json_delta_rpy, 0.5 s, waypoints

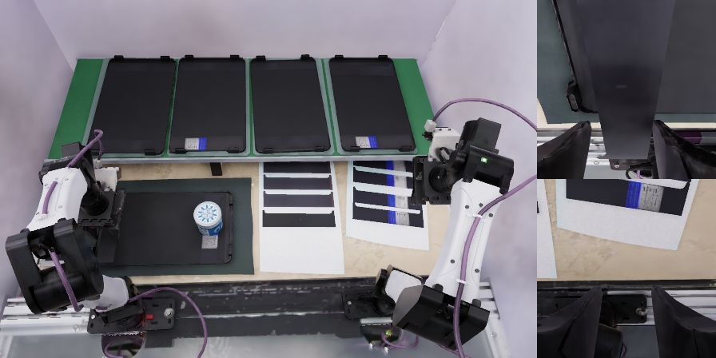R 178 -370 224, 42 -1 -91, -3 -100 0, 40. L 189 374 74, 2 2 -100, -3 -100 -2, 50. Camera -180 19 963, 49 -6 -87, -6 -100 3

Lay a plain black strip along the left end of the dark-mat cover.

{"right": {"position": {"x": -0.1, "y": 0.1, "z": 0.0}, "grip": 0.44}, "left": {"position": {"x": -5.6, "y": -0.2, "z": -8.5}, "rotation": {"roll": -0.8, "pitch": 1.3, "yaw": -0.4}, "grip": 0.49}}
